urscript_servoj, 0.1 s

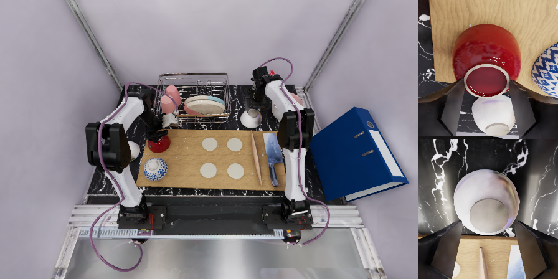R joints 11 136 125 -57 4 9, 513 -217 87, 38 0 -92, 1 -100 0, 71. L joints -4 109 86 -65 14 76, 355 278 88, 2 -24 -97, -98 -18 2, 60. Camera -121 11 854, 51 1 -86, 0 -100 -1
servoj([0.1837, 2.3743, 2.1774, -0.9993, 0.0687, 0.1564]) # right
rq_move(47) # right
servoj([-0.0625, 1.9098, 1.5009, -1.1295, 0.2420, 1.3212]) # left
rq_move(80) # left

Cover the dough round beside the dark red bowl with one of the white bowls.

servoj([0.1837, 2.3576, 2.1308, -0.9530, 0.0700, 0.1561]) # right
rq_move(50) # right
servoj([-0.0909, 1.9004, 1.6484, -1.2820, 0.2504, 1.2900]) # left
rq_move(127) # left
